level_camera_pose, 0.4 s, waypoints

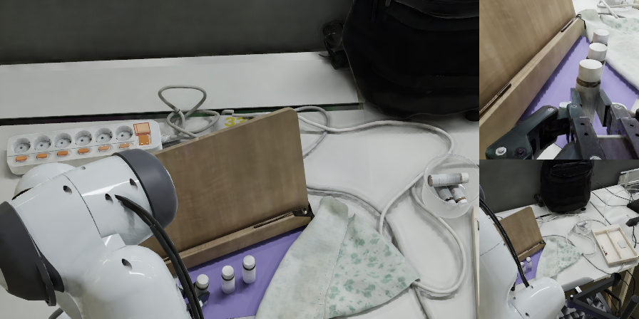R -75 1315 581, 67 34 65, 70 -1 -72, 22. Camera 1365, 0 83 55, 100 0 0
R481829395567534565570499428022

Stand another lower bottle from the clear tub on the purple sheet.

R482831397568531567570500429000
